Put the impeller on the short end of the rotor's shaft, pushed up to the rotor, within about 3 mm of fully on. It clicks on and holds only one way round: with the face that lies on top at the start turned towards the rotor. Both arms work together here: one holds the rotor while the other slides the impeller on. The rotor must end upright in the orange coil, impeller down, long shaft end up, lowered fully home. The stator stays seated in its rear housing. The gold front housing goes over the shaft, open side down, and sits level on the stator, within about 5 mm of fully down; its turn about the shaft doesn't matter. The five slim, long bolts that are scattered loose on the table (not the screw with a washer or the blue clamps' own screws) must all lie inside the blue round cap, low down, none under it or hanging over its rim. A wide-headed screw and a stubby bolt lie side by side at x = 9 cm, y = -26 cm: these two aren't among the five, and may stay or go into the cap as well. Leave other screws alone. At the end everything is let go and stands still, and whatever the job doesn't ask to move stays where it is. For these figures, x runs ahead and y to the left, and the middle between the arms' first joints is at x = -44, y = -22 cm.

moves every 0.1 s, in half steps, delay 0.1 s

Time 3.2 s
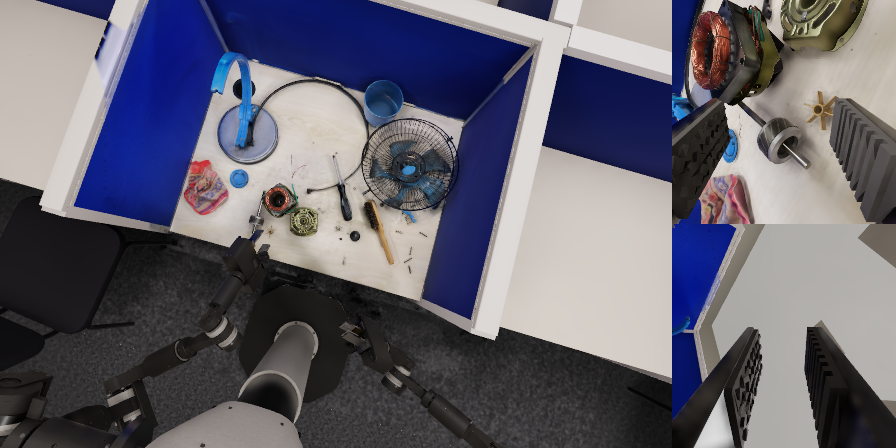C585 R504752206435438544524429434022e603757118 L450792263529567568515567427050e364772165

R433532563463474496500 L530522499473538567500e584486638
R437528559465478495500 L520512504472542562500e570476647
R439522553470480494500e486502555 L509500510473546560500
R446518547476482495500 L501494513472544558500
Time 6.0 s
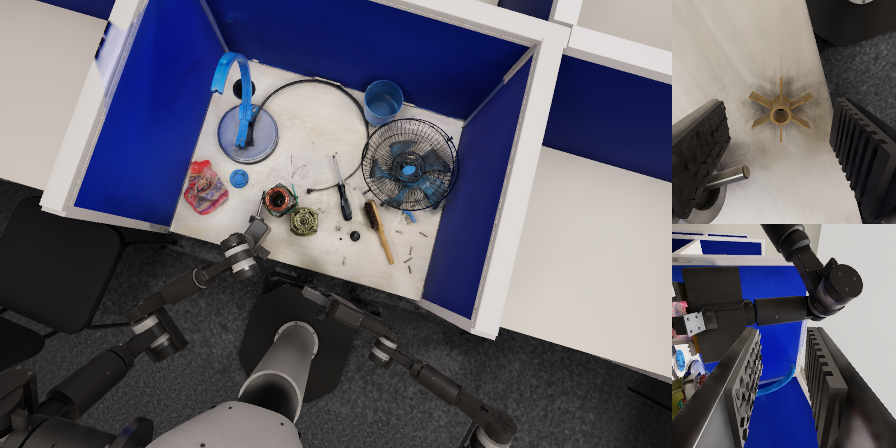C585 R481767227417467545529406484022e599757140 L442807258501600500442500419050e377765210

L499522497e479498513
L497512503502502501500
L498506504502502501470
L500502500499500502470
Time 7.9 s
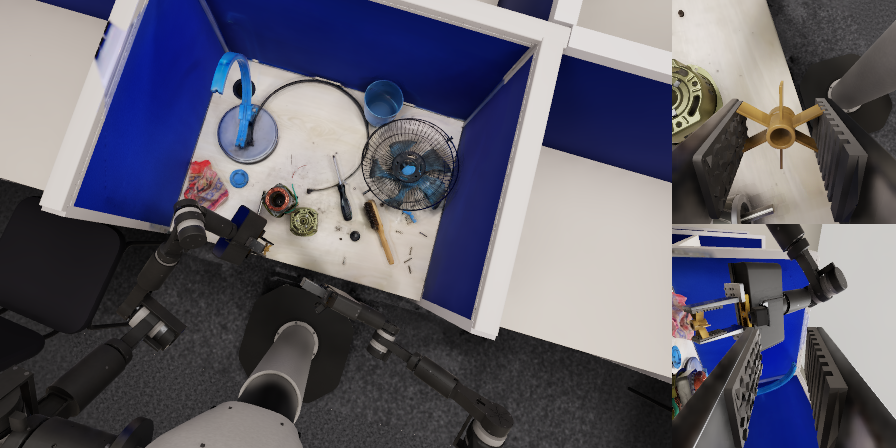C585 R479767234418467546529406483022e596757145 L454782254553579469447502415032e374765214

R483502553 L546424488463494442490e492508488
R484500545 L540430492467494448490e485508489
R489500532 L518458499477496467490
R492500519 L510478502486496481490
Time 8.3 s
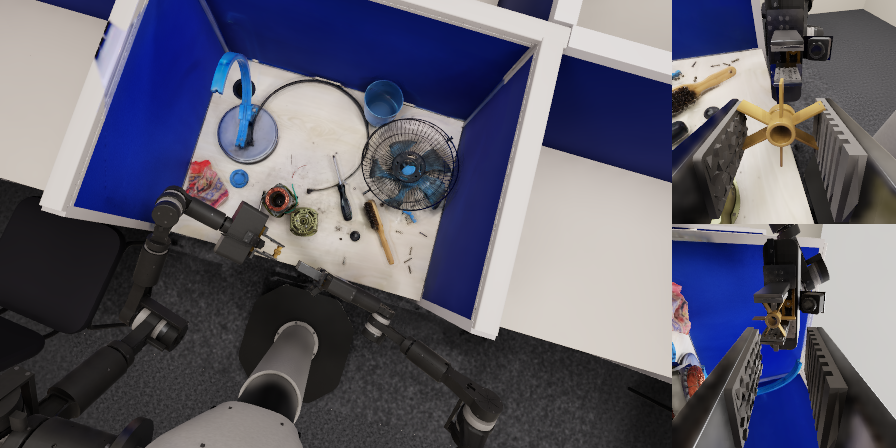C585 R476768245418466546529406483022e591757154 L465766252580541456451502413032e375766211

R496500509 L506490500494498493490
Le490500504
Le488500504
hold
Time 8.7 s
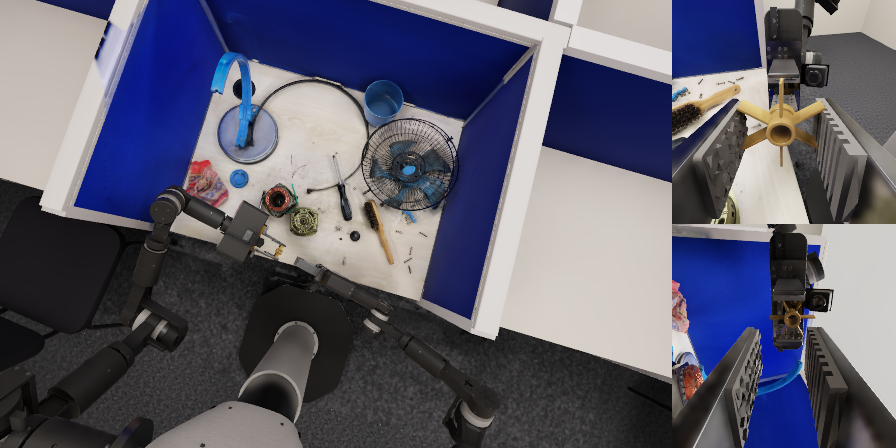C585 R476768246418466545529406483022e590756156 L466763251583534455452501412032e375767210

hold
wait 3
R493494508502500501500
R483488515
R468480521
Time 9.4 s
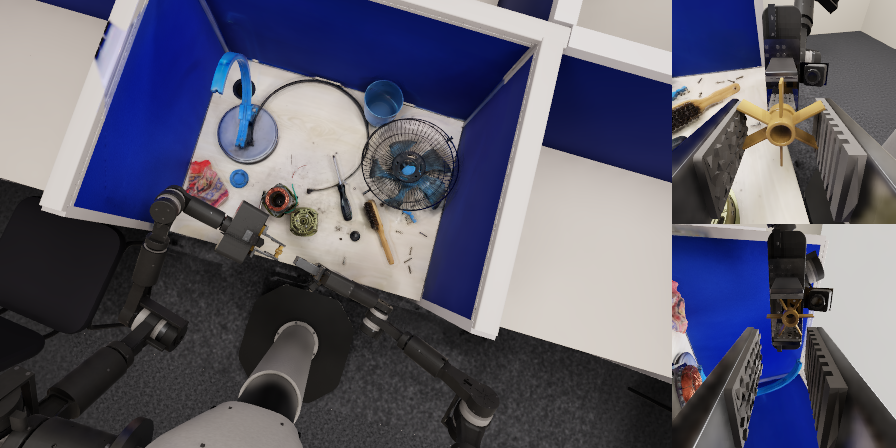C585 R475768247418466545529406483022e589756156 L466763251582534455452501412032e374767210

R458474524501500503500
R462476519
R471484514
R481490510
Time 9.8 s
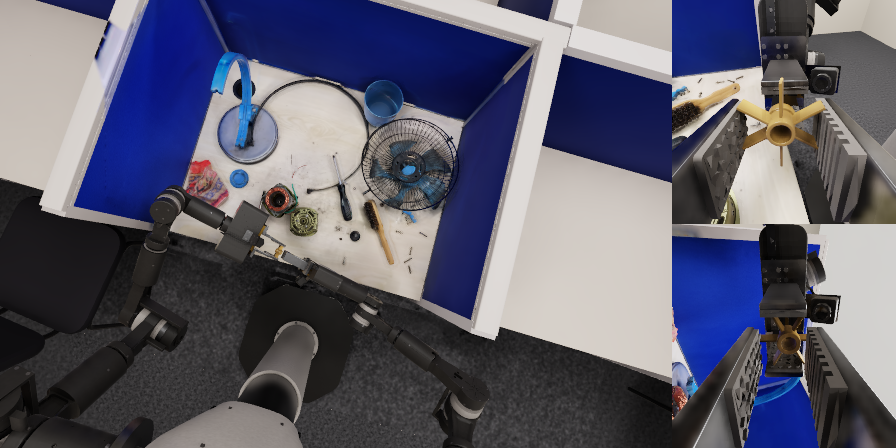C585 R467764251418465545531406483022e583757161 L466763251582534455452501412032e374767210

R489494506
R495496502500500500478
R498498499500500500478
R500500500502500501488
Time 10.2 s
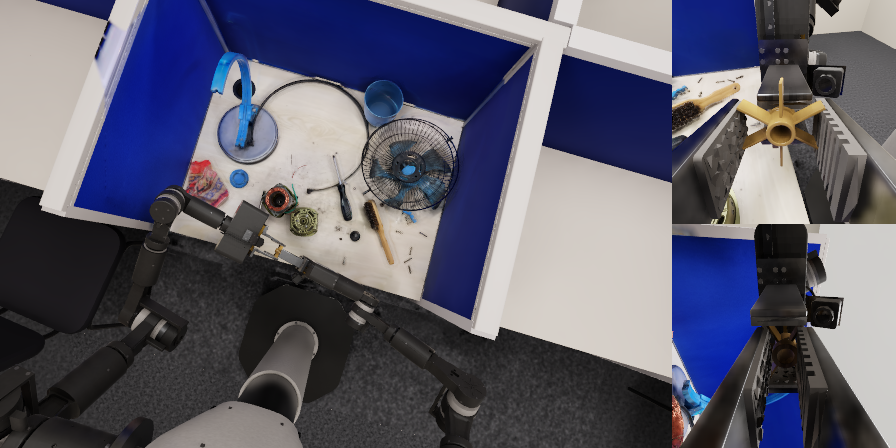C585 R465763252418465545531406483013e581757162 L466763252582534455452501412032e374767210

R500500500500502500488
R500500500500502500488
hold
hold
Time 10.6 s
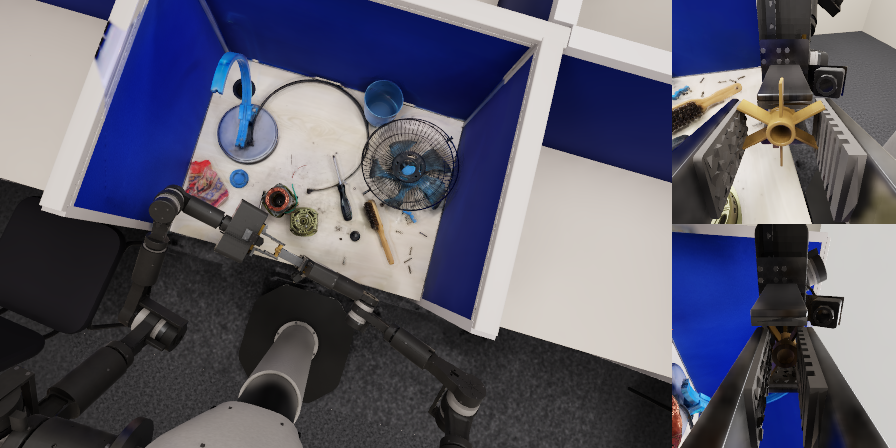C585 R465762253418465545530406482013e581757162 L466763252583534456452501412032e374767210

hold
hold
L500500500500500500515
L500500500500500500515
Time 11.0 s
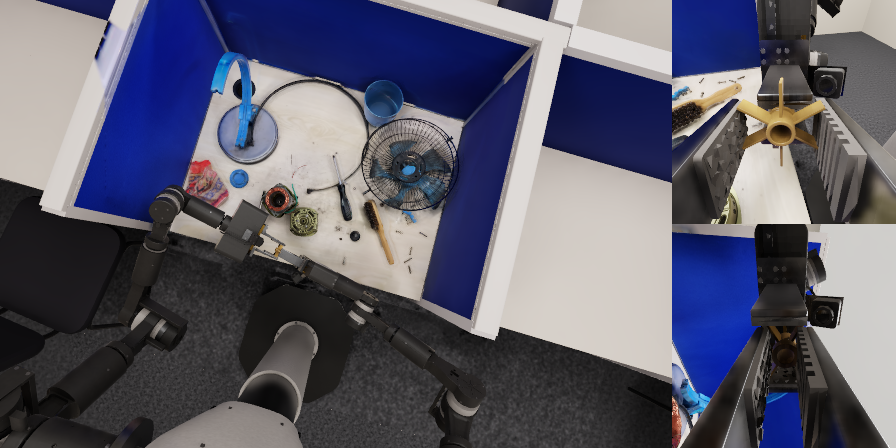C585 R465762253418465545530406482013e581757162 L466763252583534455452501412036e374767210

L500500500501500498506
hold
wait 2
L494494504
L488488508
